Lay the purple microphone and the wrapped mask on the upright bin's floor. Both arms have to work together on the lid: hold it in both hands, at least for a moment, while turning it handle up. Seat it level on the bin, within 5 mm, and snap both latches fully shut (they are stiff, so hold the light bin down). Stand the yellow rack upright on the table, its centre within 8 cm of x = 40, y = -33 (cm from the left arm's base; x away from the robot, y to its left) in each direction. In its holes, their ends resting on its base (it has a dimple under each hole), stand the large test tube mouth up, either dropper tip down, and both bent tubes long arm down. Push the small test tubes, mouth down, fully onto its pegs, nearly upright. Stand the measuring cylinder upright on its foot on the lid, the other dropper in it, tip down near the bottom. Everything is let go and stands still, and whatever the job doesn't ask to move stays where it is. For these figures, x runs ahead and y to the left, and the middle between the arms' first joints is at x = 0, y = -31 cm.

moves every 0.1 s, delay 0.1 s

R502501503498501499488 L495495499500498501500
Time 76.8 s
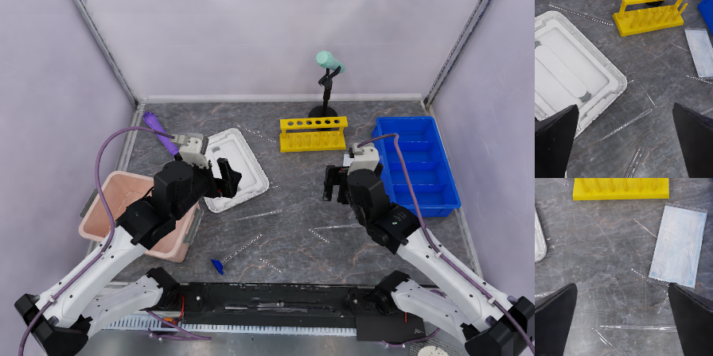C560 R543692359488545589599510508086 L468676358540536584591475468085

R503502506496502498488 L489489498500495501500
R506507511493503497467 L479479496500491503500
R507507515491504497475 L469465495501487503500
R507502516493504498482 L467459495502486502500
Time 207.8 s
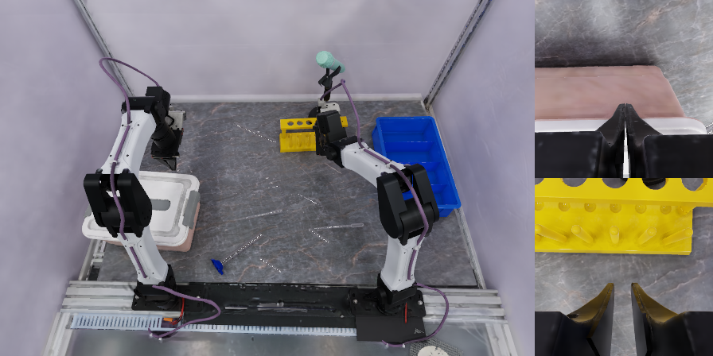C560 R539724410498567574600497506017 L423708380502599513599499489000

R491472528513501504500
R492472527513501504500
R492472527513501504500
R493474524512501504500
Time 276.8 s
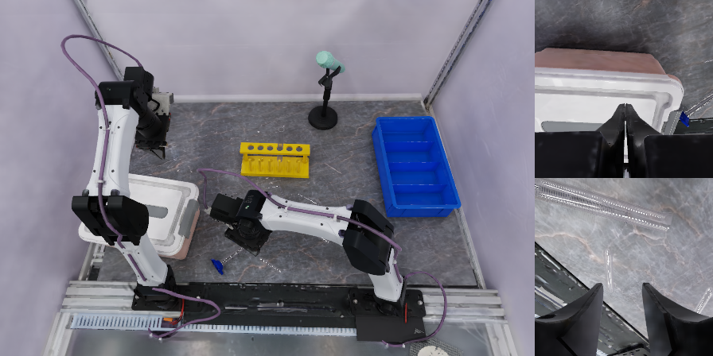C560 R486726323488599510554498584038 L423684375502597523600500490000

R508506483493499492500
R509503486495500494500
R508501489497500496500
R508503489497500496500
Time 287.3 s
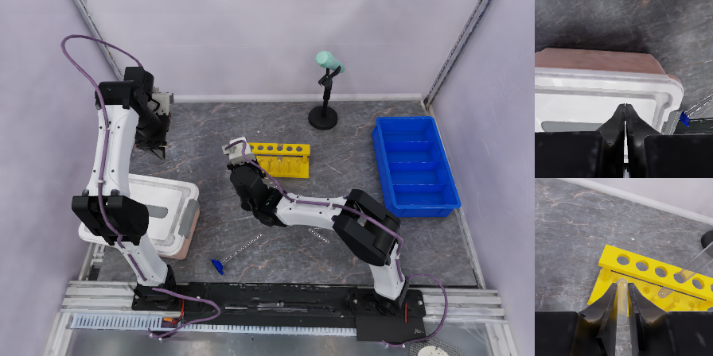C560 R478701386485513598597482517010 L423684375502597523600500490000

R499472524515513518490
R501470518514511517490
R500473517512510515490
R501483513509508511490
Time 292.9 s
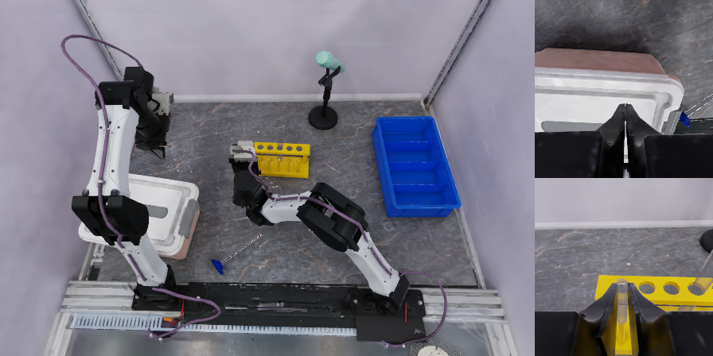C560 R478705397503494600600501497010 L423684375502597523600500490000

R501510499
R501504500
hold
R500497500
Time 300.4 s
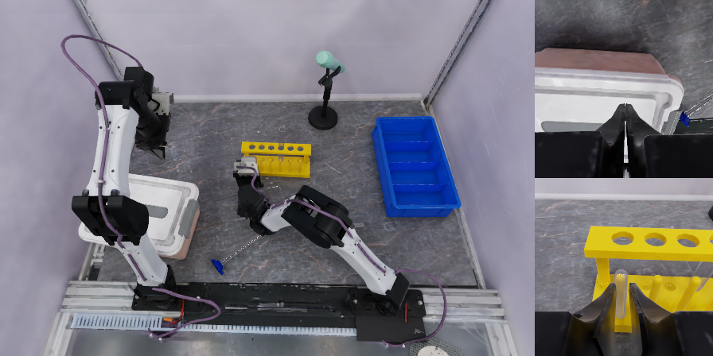C560 R479724396502495600600498498013 L423684375502597523600500490000

R499490501
R499491501501500503500
R499491501501500503507
R499491501501500503507
R499491501501500502506
R499491501
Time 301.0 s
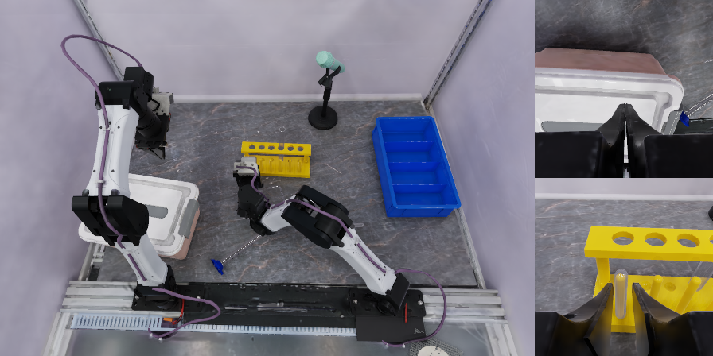C560 R479724396502495600600498498019 L423684375502597523600500490000

R499492501
R499492501
R499492501
R499493500
R499493495
R499495490
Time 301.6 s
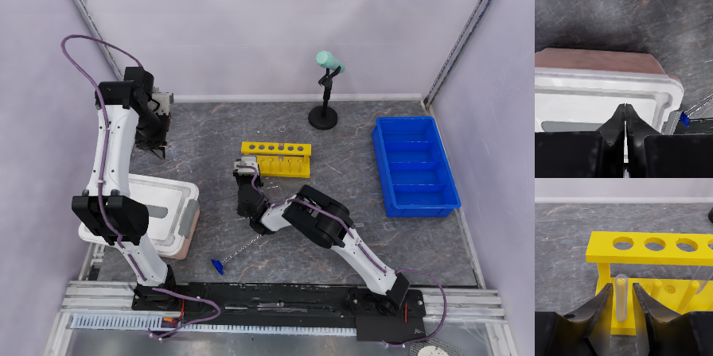C560 R479722396502495600600500498019 L423684375502597523600500490000

R499495481
R501495473
R501490468
R500484467
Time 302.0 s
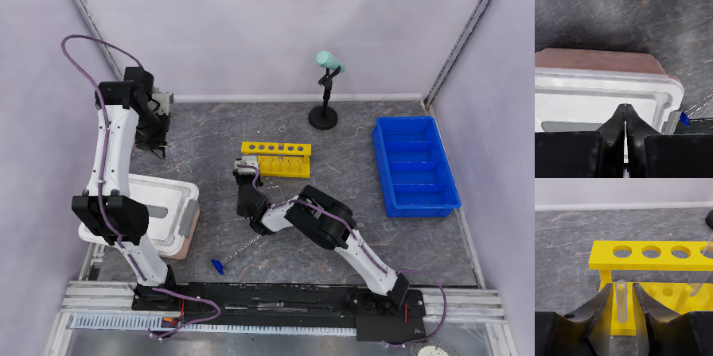C560 R479718394503494600600502498019 L423684375502597523600500490000

R508482469496500501506
R516484470493501502506
R528495470487501504511
R535505470483501506507
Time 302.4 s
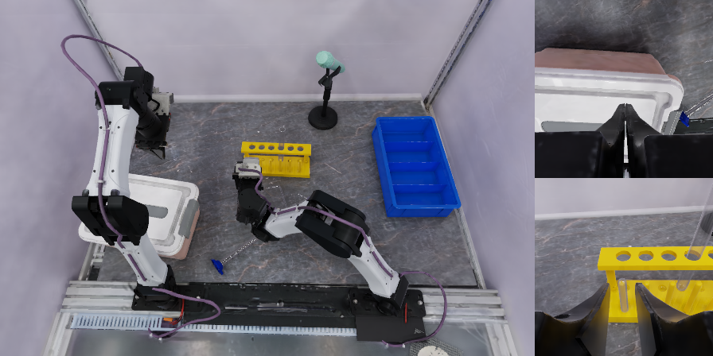C560 R481708385502494600600507499026 L423684375502597523600500490000

R530517476484500503505
R533524478482501504500
R536530480480502504500
R532535483481502501500
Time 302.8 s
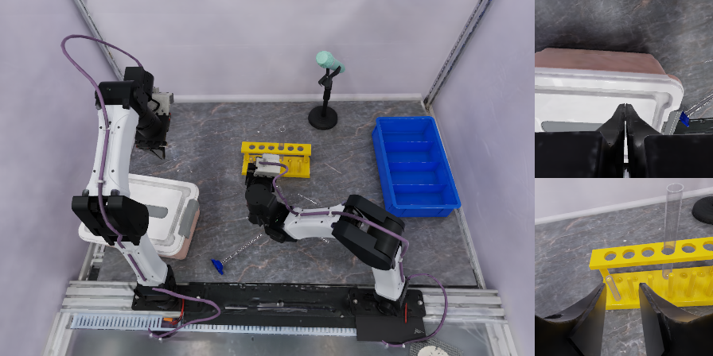C560 R489701379501505600598519498031 L423684375502597523600500490000

R537530484480503503506
R541530484479505505506
R548536481476506505505
R551535478474508507500
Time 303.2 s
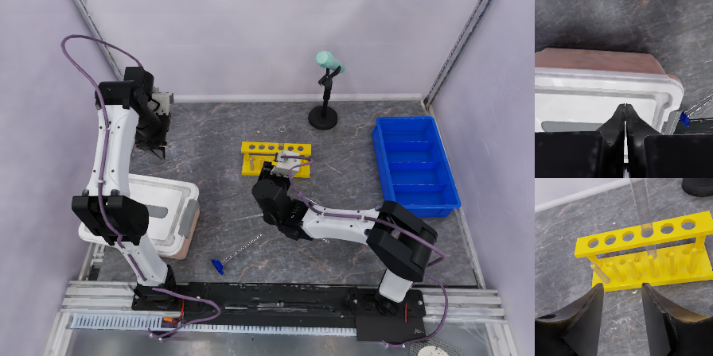C560 R498700375502519598595530492037 L423684375502597523600500490000

R549536478474510507500
R547540476473511507500
R546542476473512507500
R546540475473513507500
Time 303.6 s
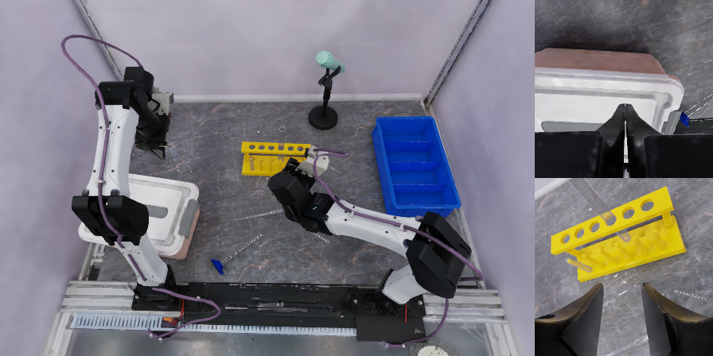C560 R512702371506538592589541478037 L423684375502597523600500490000

R546536475474514508500
R546533474475515508500
R544532474476516508500
R542533474477517508500
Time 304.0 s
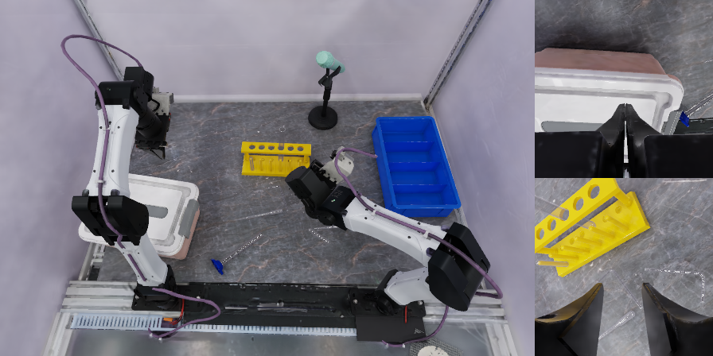C560 R524706366511556582578547458037 L423684375502597523600500490000

R540533474477517507500
R538534474477518507500
R538534473477518506500
R537534473477518506500
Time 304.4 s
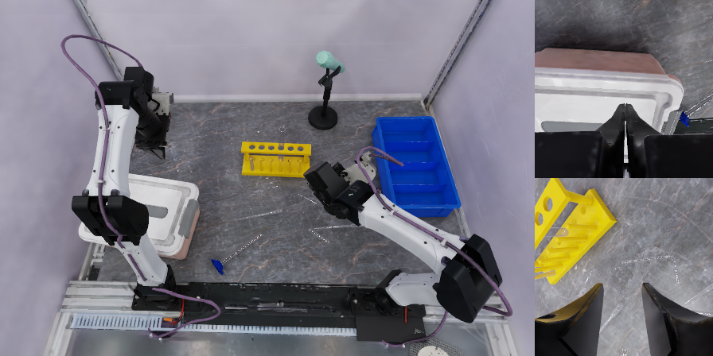C560 R535708362515570570562548439037 L423684375502597523600500490000

R537534472478519506500
R538535471478520506500
R538537468477520505500
R539537467476521505500
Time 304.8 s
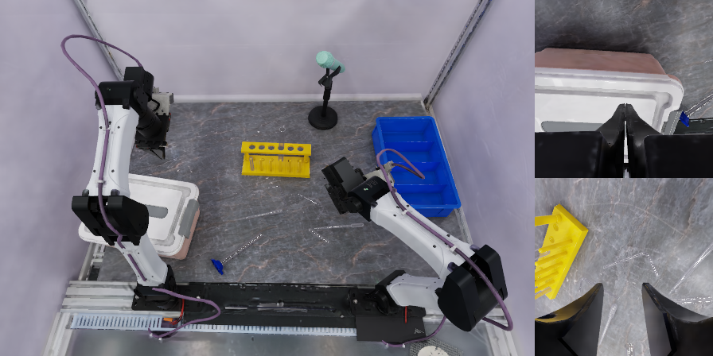C560 R545712357517581556543545422037 L423684375502597523600500490000

R538537467476521505500
R537536466477521505500
R526532470481514502500
R522532471482512501500
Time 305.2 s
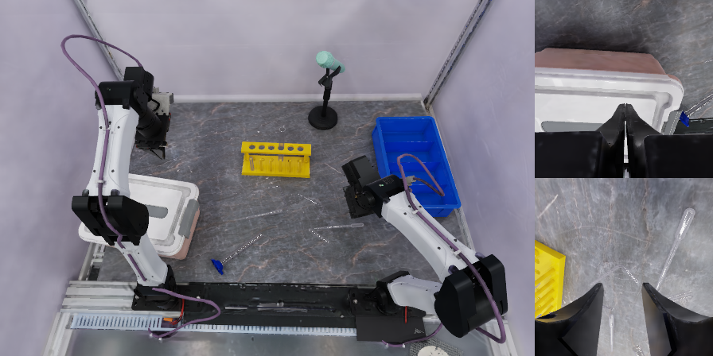C560 R555716352519589541520537409037 L423684375502597523600500490000

R519531474483510501500
R519532475484510500500
R517532478486508499500
R510531480487504498500
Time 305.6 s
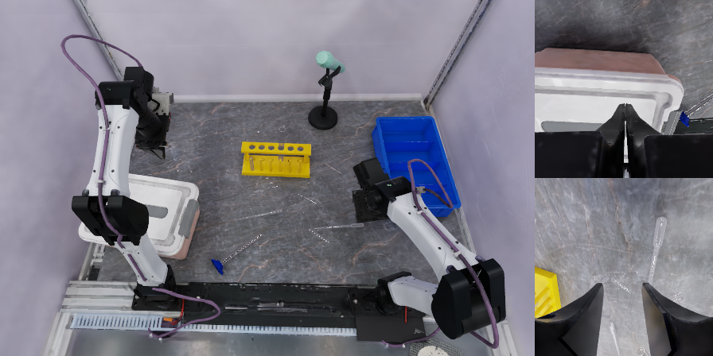C560 R560720349519593532508531405037 L423684375502597523600500490000

R507529483489502498500
R506527486490501497500
R507527488491502497500
R506525489492501497500
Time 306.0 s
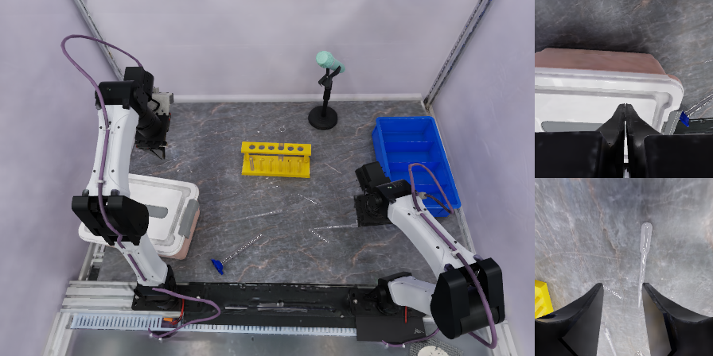C560 R561724347518594528506527404037 L423684375502597523600500490000

R506526489492501497500
R505526489492501497500
R505524490492501497500
R505522490492501497500
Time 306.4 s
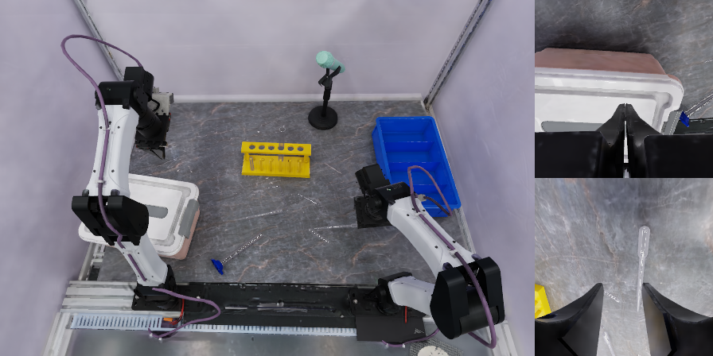C560 R561726346518594528505528404037 L423684375502597523600500490000

R505520490492500496500
R505520489491500496500
R506521488491500496500
R506521488491500496500
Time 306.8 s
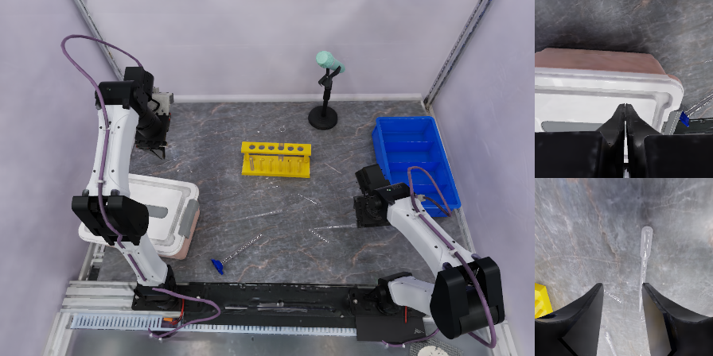C560 R561726347518594529505528404037 L423684375502597523600500490000

R505518488492500496500
R504510493495500497500
R503503497
R503501498
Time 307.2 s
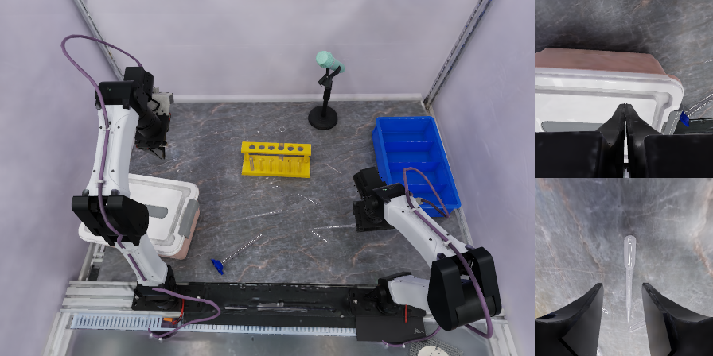C560 R562731344520596522505521402037 L423684375502597523600500490000

R502500498
R502500498
R502500498
R502500498
R502500499
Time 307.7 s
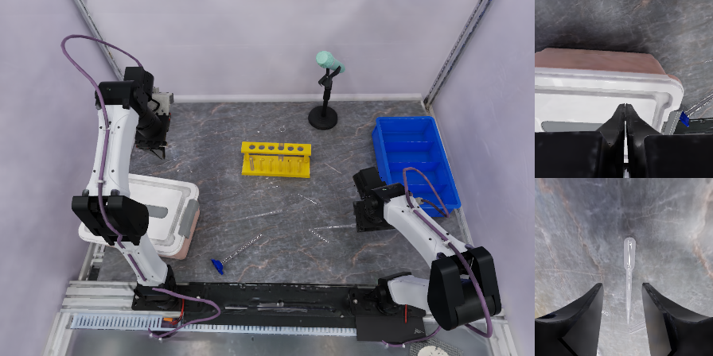C560 R562731344521595522505521402037 L423684375502597523600500490000

hold
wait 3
R498503501
R498507501
R497514502
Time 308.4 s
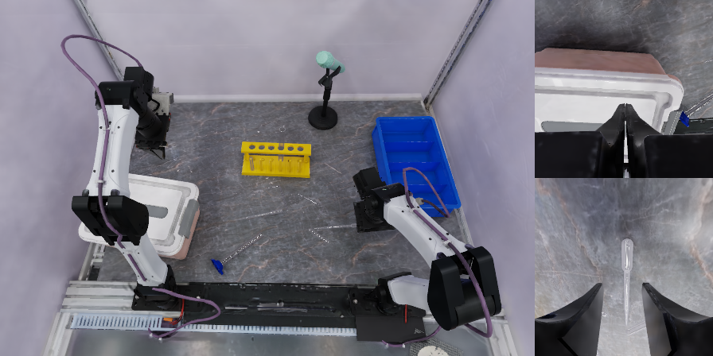C560 R563732344521595521505520402037 L423684375502597523600500490000

R496518503
R495516506
R494513508503500501500
R493510509504500502500
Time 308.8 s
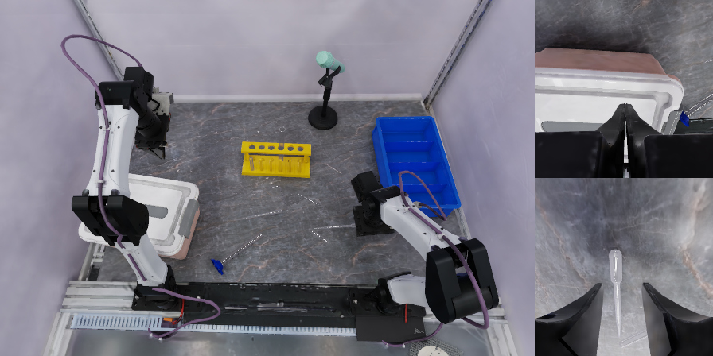C560 R563737342522596517505517402037 L423684375502597523600500490000

R494510508504500502500
R495510507504500502500
R495509507503500501500
R495508507503499501500
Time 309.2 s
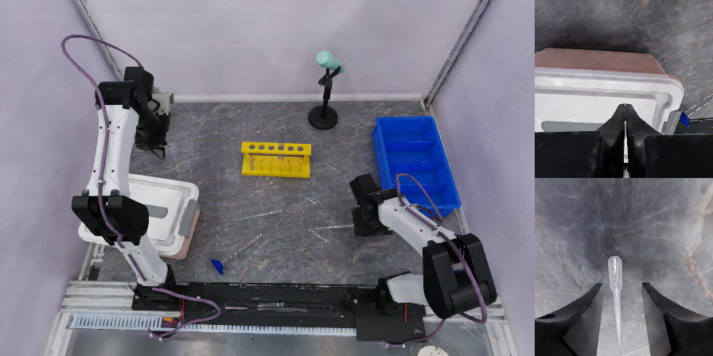C560 R563740343522596518504517402037 L423684375502597523600500490000

R495506507503499501500
R495505506503499501500
R495504506503499501500
R495504505503499501500
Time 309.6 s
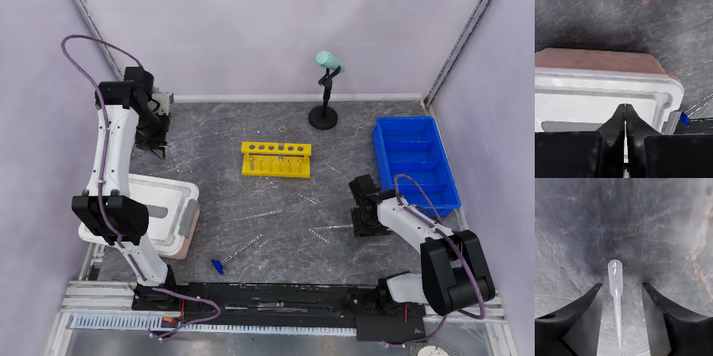C560 R563741343522596518504517402037 L423684375502597523600500490000

R495504505503499501500
R495504506503499501500
R495504505503499502500
R495504505503499502500
R495504505503499502500
R495504505503499502500
R495504505503499502463
R495504506503499502463
R495503505503499502474
R496501504502499501492
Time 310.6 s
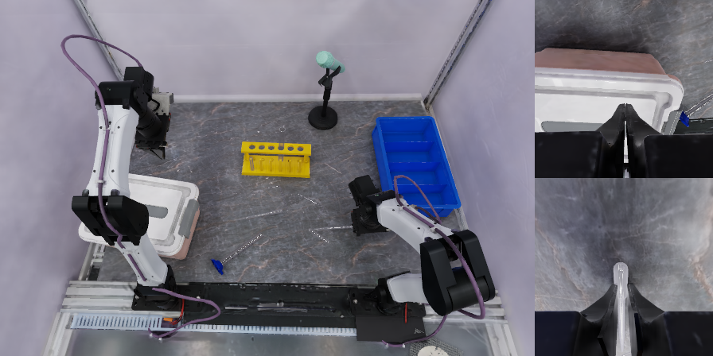C560 R562742344522596519504519402009 L423684375502597523600500490000

R497501502501499501492
R498502500500500501492
R498502499
R498502499
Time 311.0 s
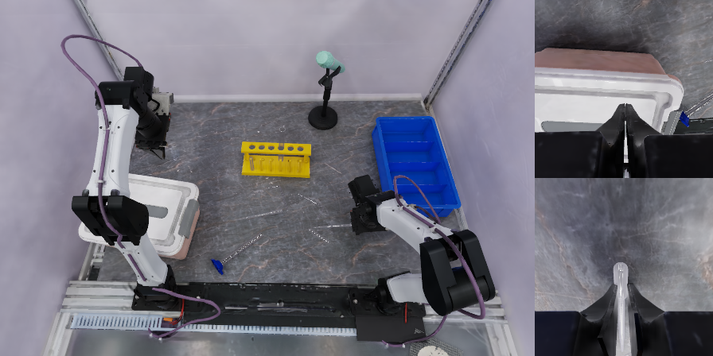C560 R562742345521595521504521402009 L423684375502597523600500490000

R499502498
R499502498
R499502498
R499502498
R499502498
R499502498
R499497497
R499492497
R498480498499499500492
R498468498
R494457502503494499492
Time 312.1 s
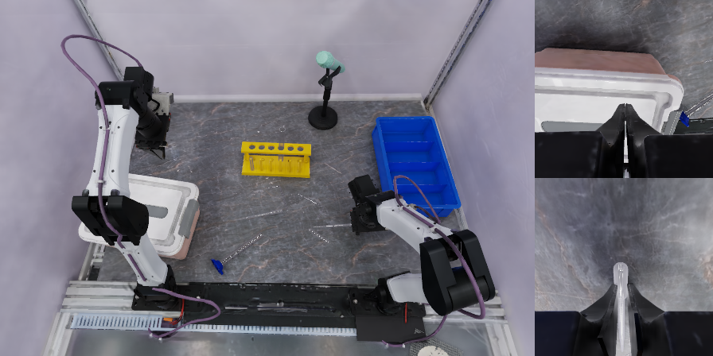C560 R562741344522595521505520402009 L423684375502597523600500490000

R491451507507491499492
R487453507509485497492
R487456507509482494492
R485457510511480492492
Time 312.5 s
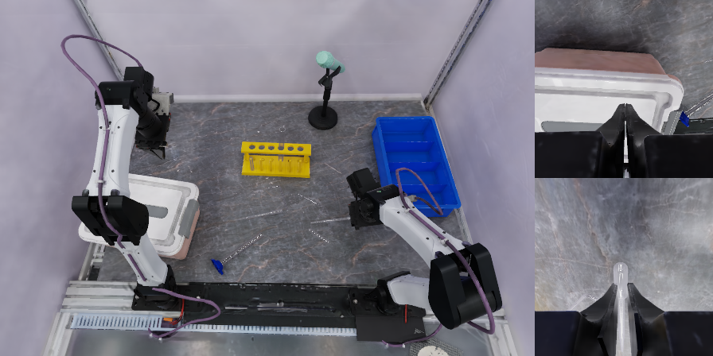C560 R558731347519594528512526404009 L423684375502597523600500490000

R485456513512479491492
R483455516514479490492
R483454519515479490492
R481453520516479489492
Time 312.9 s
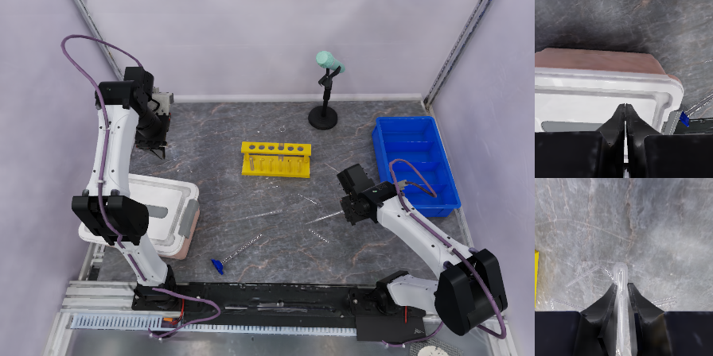C560 R551722350518589541533534412009 L423684375502597523600500490000

R480453523518480489492
R478452525519480489492
R476452528520481490492
R476453529520482489492
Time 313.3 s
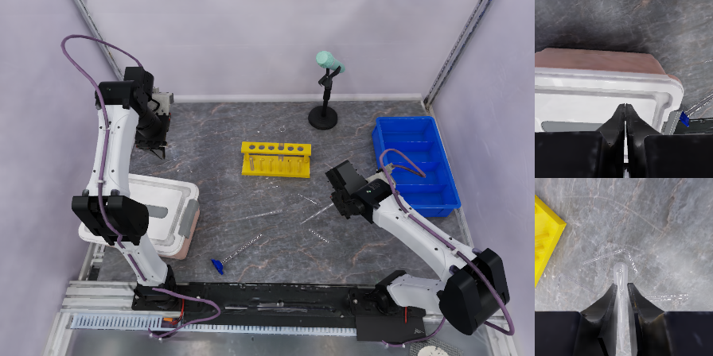C560 R544713354515582555554540426009 L423684375502597523600500490000

R475455530521482489492
R473456531522483488492
R472454532523483488492
R468451535524484487492
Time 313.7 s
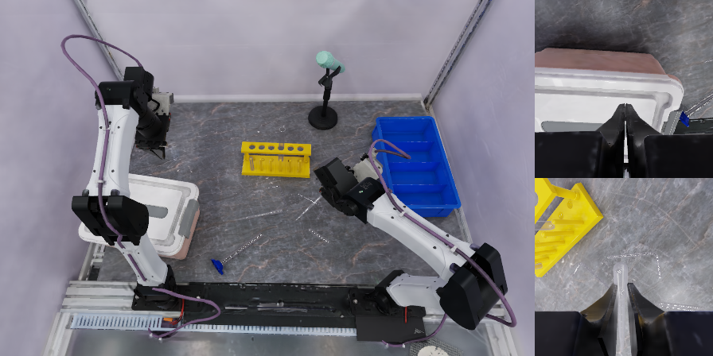C560 R537706360512572569570543443009 L423684375502597523600500490000

R465448537525485488492
R464447538525487488492
R464447538525488488492
R474453531521492492492
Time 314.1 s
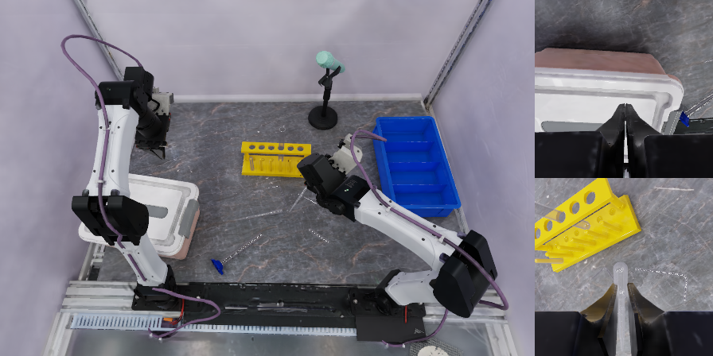C560 R526699368507558581584540463009 L423684375502597523600500490000

R474453530521492492492
R472452530521493492492
R474455527519494493492
R469454529521494493492
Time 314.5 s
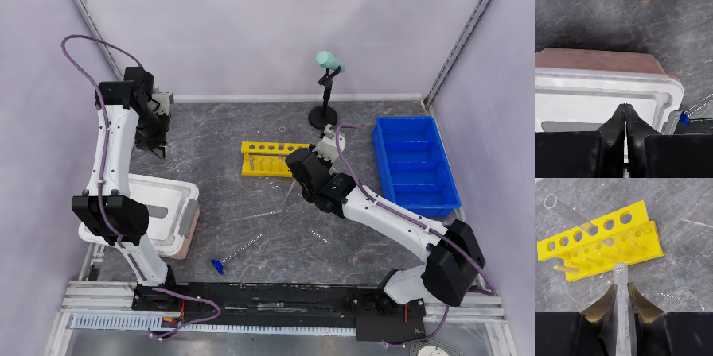C560 R518694375505546589591535477009 L423684375502597523600500490000

R470453529522494493492
R474454526520496495492
R470452528520496494492
R468450529521496494492
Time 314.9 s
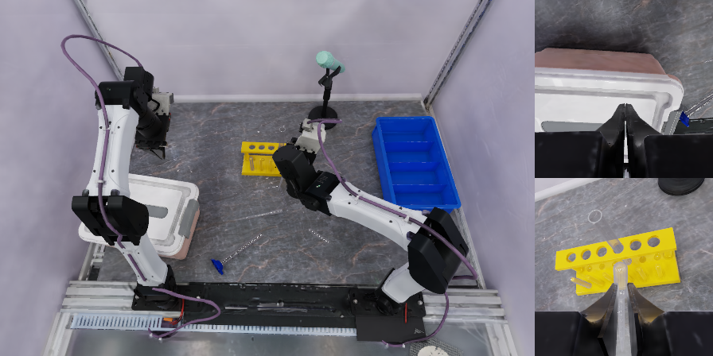C560 R510690382502534594595527488009 L423684375502597523600500490000

R470452527520497495492
R468455527520497495492
R468454528521498495492
R468453528520498496492
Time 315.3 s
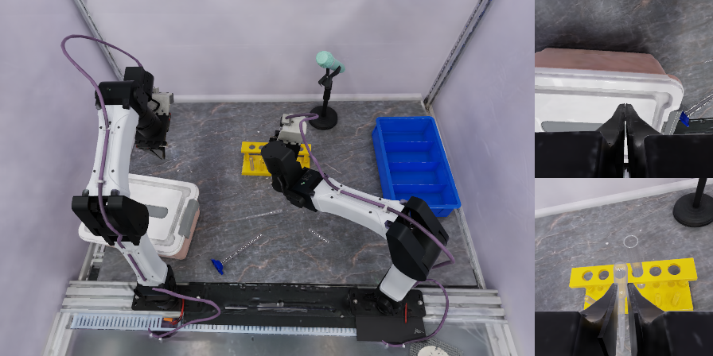C560 R501686389500522597598519496009 L423684375502597523600500490000

R465454529521499496492
R464455528522500495492
R468456525521500496492
R468464524521501495492
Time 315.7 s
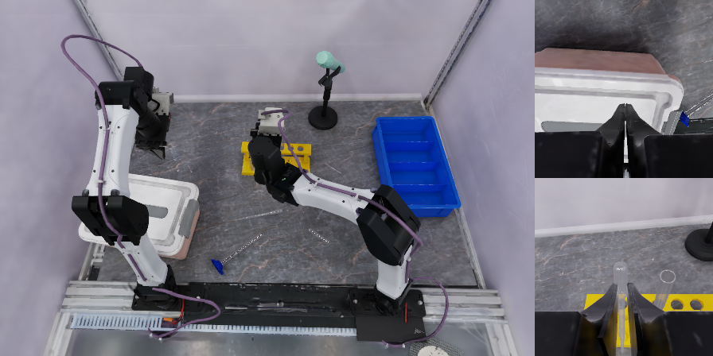C560 R491683398499508600599510500009 L423684375502597523600500490000

R471467523521502495492
R476467519520503497492
R483476513517502498492
R491479507515502499492
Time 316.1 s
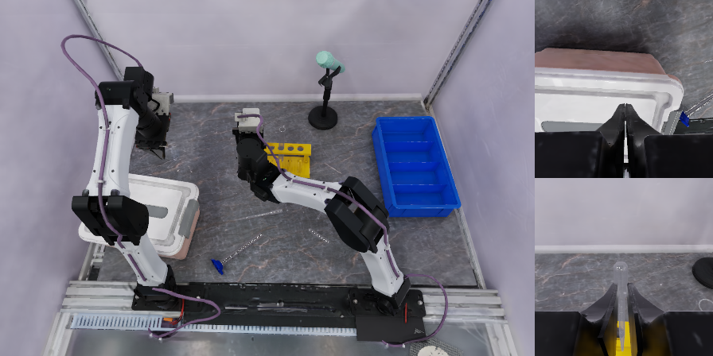C560 R482685405500495600600500500009 L423684375502597523600500490000

R494477505514502502492
R495476504513501503492
R495478502510501503492
R496482501508500503492
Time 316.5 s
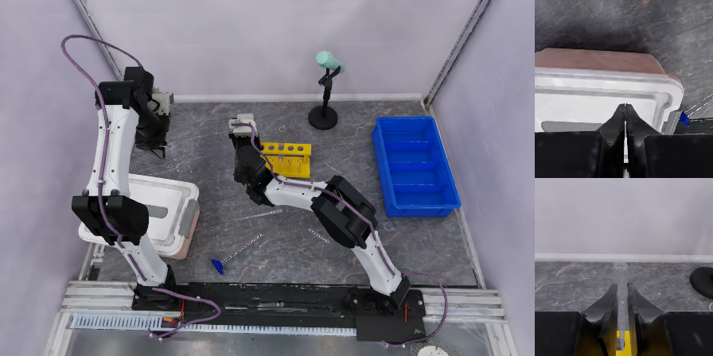C560 R480687407502487599600497497009 L423684375502597523600500490000

R497484500506499503492
R497484500506499504492
R497485500506499504492
R497488500505499503492
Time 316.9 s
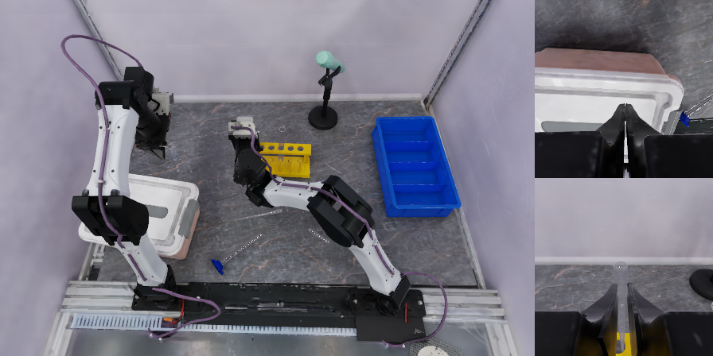C560 R480687407503485599600498496009 L423684375502597523600500490000

R496492500504499502492
R497491500503498501492
R497489499503498501492
R497488499503498501492
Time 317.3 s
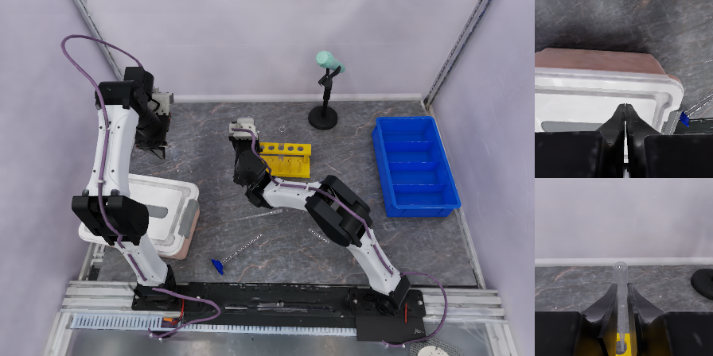C560 R480688407504484599600498496009 L423684375502597523600500490000

R497487499503498501492
R497487499503498502492
R497487499503498501492
R497487499503498501492
R496488499503498501492
R496489500503498501492
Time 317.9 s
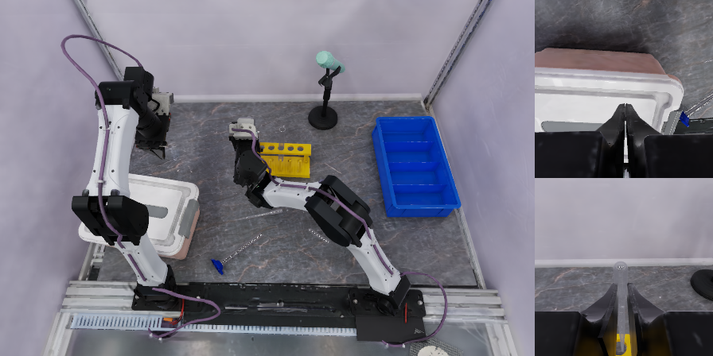C560 R480688407504483598600499496009 L423684375502597523600500490000

R497490500
R498492500
R499493501
R499494501
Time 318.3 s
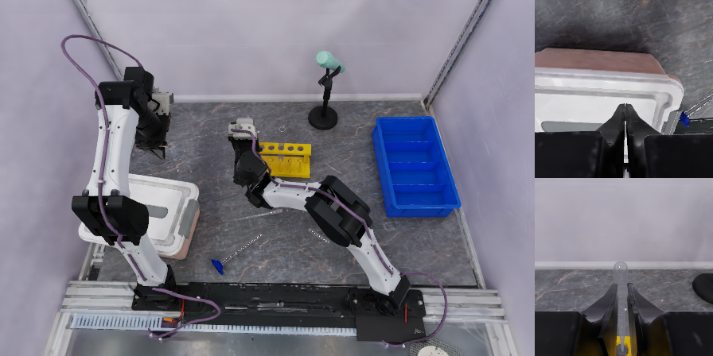C560 R480687407502482598600498497009 L423684375502597523600500490000

R500495501
R500495501
R501498500
hold
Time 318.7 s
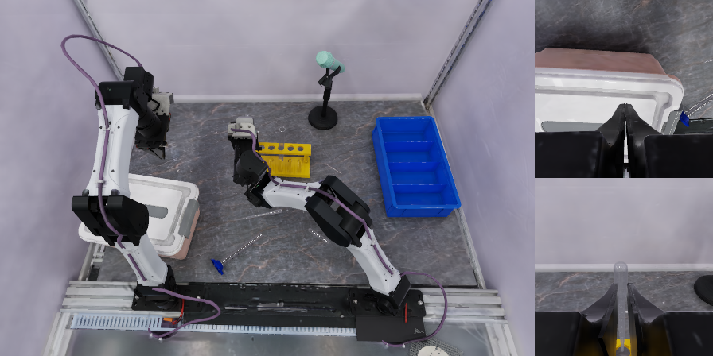C560 R479686407502481598600499498009 L423684375502597523600500490000

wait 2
R501501500
R501502500
R501505500
R501507500
R501511500
R501515500
R501517501
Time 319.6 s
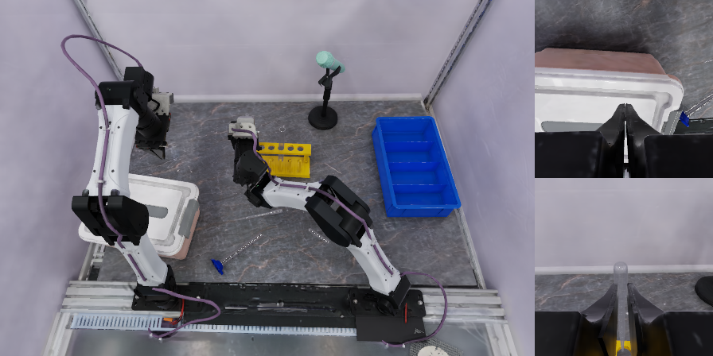C560 R479685407502480598600501498009 L423684375502597523600500490000

R500521501
R500526501497501498492
R500528501497501497492
R500531501496501496492
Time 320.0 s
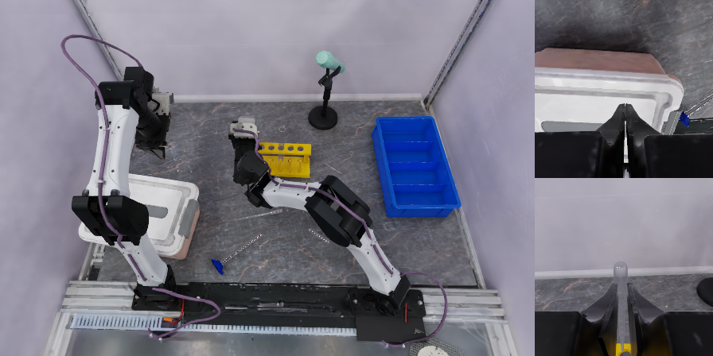C560 R480684407503478598600503498009 L423684375502597523600500490000

R500533501496501496492
R500533501496501496492
R501534500497501496492
R501535500497501496492
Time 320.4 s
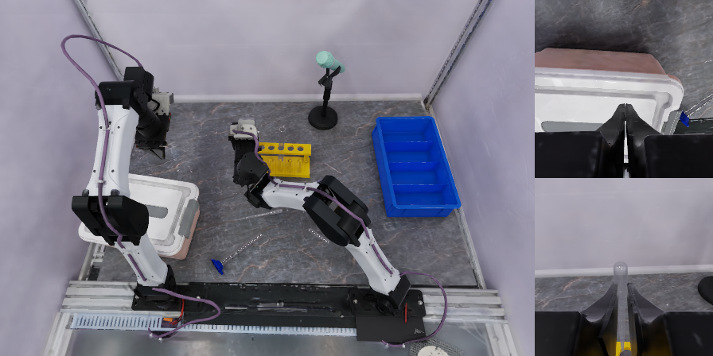C560 R479686407503478598600503498009 L423684375502597523600500490000

R501535500496501496492
R501535500496501496492
R501535500496501496492
R502535500496501496492
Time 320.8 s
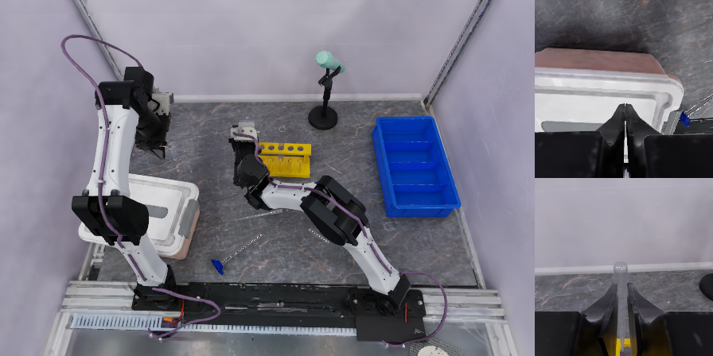C560 R479688407503478598600503498009 L423684375502597523600500490000

R502537500496501496492
R502537499496501496492
R502536499496501496492
R502536499496501496492
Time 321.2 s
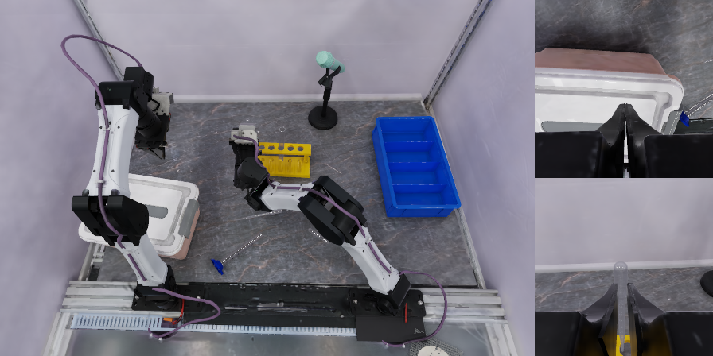C560 R479691407503478598600503498009 L423684375502597523600500490000

R502535499496500496492
R502535499497500496492
R502535499497501496492
R501535500497500497492
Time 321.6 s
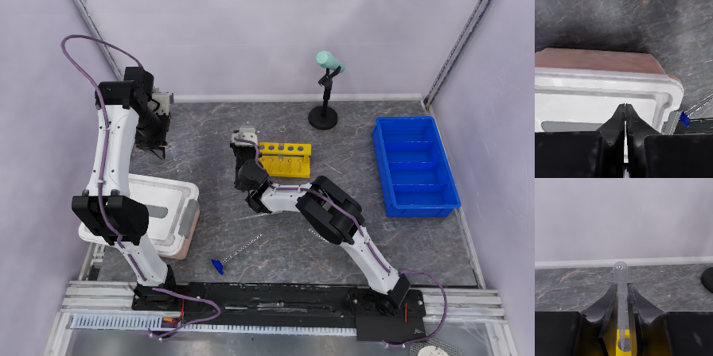C560 R479694407503478598600503498009 L423684375502597523600500490000

R501535500496500496492
R502533499496500496492
R502533499497500496492
R502534499497500496492
